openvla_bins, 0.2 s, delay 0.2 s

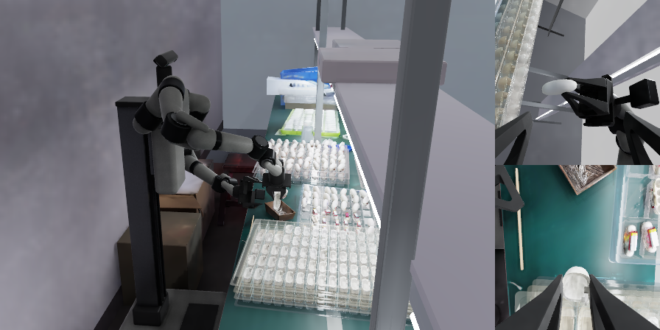R 110 119 1710, 6 75 66, 99 2 -11, 22. L 51 110 1818, 70 0 -72, 9 -99 10, 79. Camera 859, 0 -94 -34

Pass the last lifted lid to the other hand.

127 126 132 133 132 128 51 129 129 127 126 127 129 227
